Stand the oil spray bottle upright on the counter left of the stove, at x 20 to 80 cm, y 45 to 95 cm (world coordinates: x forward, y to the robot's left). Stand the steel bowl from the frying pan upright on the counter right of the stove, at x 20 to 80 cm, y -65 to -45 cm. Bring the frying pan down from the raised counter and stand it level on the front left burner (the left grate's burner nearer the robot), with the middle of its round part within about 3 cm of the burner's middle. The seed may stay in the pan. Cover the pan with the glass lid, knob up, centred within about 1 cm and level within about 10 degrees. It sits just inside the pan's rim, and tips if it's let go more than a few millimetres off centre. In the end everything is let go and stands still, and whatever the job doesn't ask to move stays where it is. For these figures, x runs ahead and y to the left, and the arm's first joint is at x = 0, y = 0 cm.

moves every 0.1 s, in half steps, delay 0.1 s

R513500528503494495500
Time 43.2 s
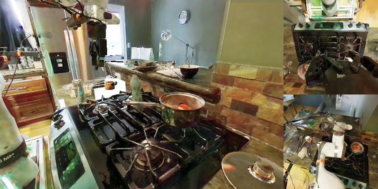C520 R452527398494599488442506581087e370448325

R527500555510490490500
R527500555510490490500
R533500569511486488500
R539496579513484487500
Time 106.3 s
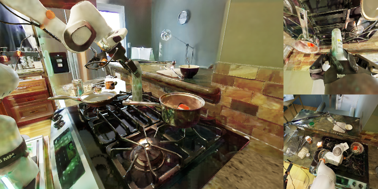C520 R492540418555579528455500589051e368448344

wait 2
R493500529500498500490
R483502558500494500490
R483500561500494500490
R481500578501494502490
R483500586501494502490
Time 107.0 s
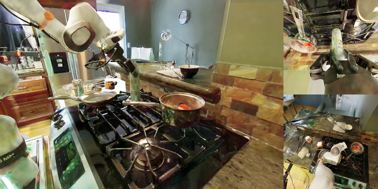C520 R489540423554579529451501587051e367449345

R485502595501494504490
R484504601501492504490
R487504604501492504490
R487506604500492503490
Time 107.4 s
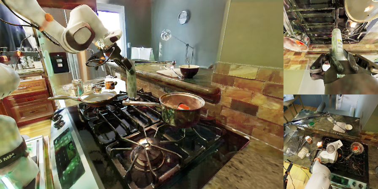C520 R483540437553579532446502584051e369449349

R487506607501492504490
R487504607501492504490
R487502607501492504490
R485500608501492504490
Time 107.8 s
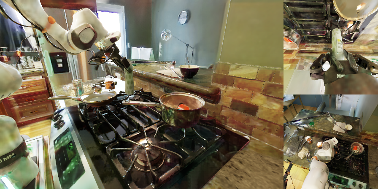C520 R479540449551579534441503581051e372449353

R483500609501492504490
R483498609504494505490
R483496609504494505490
R485492611504492505490
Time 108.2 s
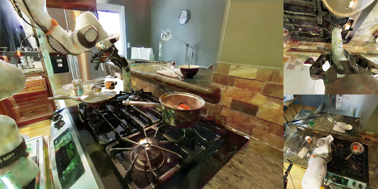C520 R474542464549580536436505577051e377449359

R483488609504492505490
R485484611507492505490
R483480612507492505490
R482476610507492505490
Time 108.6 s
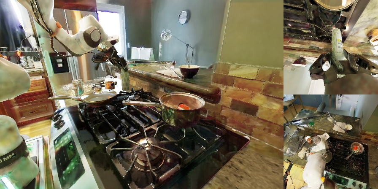C520 R470544476546581537432505573051e382450364

R482470610507492502490
R480466612507492502490
R483466612506492501490
R484468614505492496490
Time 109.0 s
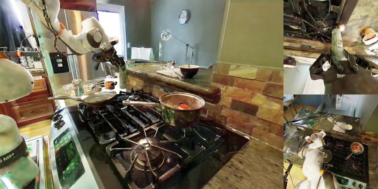C520 R464545491541582540427502569051e385453372

R487470617505492496490
R488470618503492495490
R488470621505490496490
R489466623505490496490
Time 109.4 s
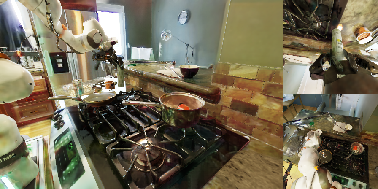C520 R459546504538583541424503564051e383458380

R489464623506490495490
R489466625506490495490
R487472627507490496490
R488476624507490496490
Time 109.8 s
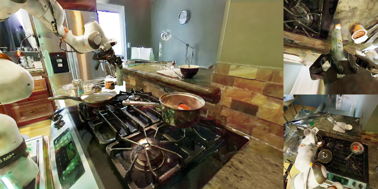C520 R455548517536583542420505560051e382465389

R492496610507492496490
R498516595509494498490
R499524581509496498490
R503522567510498497490
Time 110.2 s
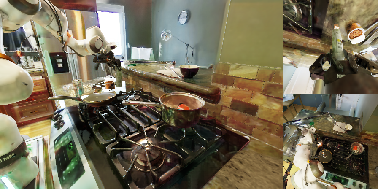C520 R452555526535584542418505557051e382472396

R507512559513498497490
R510496554516498497490
R510488546514500499490
R508496538511500501490
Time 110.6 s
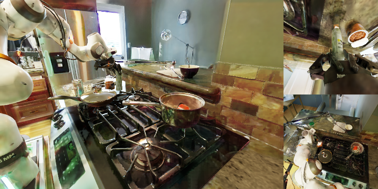C520 R452563529536583543418506557051e382477401

R507506533510500500490
R504506530508500501490
R503506529508500501490
R502506527507500502536
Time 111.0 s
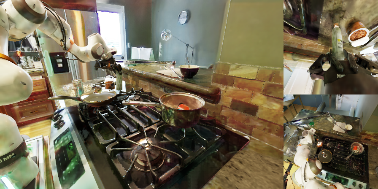C520 R452563531536582544418506556051e382478402

R500506526507500502536
R500506526507500502536
R503494526507500499529
R506472529510500500520
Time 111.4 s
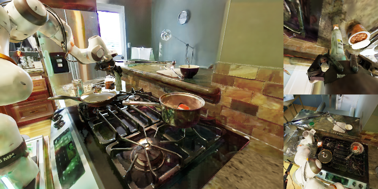C520 R452568530535583543418506556071e383480402

R507462525510500500512
R503466516507500499500
R501480507
R497492500
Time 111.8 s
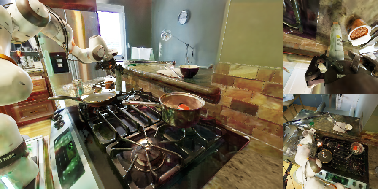C520 R453564534536581546417504556087e383481403

R496498495
R496500493
R496500493
R496500493
R496500493
R491486486
R487472477
R475440463
R468412449
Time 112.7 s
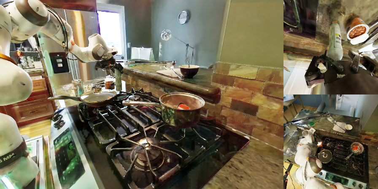C520 R451560534535581548417503556087e382478401

R460390435
R454382422
R457396422493502504500
R462416425494504505500
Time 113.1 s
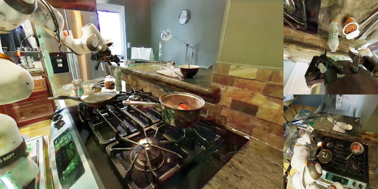C520 R445542528536579549417503556087e379469392

R476450439493504504500
R488476453493504504500
R498498466493502501500
R504506476493502498500
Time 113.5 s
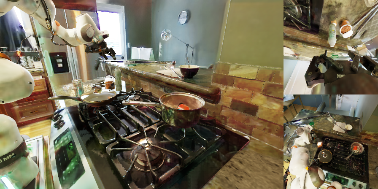C520 R442534523534580549417501556087e377462385

R505508481493504498500
R506504485493504498500
R504502486496502498500
R505502488496502498500
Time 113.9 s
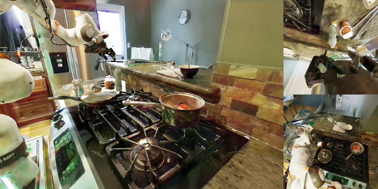C520 R442535522534580548417502556087e377462384

R504502489
R501502492
R501500494
hold
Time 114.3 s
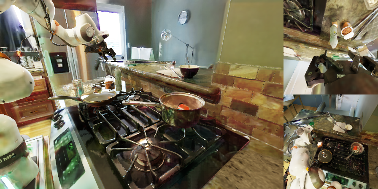C520 R442535521535581547418503556087e377461384

hold
hold
hold
hold
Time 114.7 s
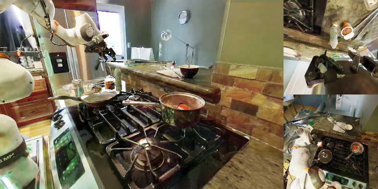C520 R442535520535581547418503557087e377461383

hold
hold
hold
hold
